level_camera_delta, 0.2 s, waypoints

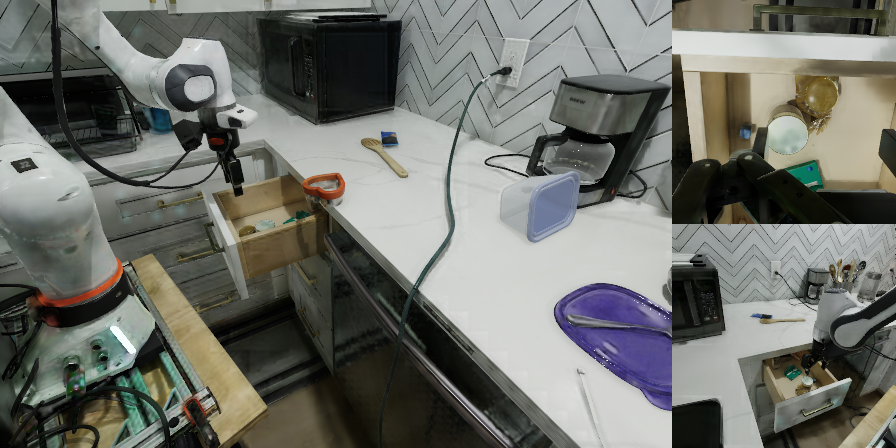R -273 414 786, 1 100 2, -50 -1 87, 80. Camera 404, -1 56 83, 100 1 0

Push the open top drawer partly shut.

R480532515499503501499
